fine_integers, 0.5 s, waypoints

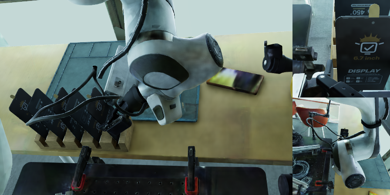R 434 105 102, -2 81 -59, 100 3 0, 88. Camera -4 -198 714, 61 25 -75, 17 -97 -19
43389,10499,10246,-16256,-16778,-8339,8820

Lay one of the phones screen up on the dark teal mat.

43469,10300,10056,-16307,-16758,-8276,8783
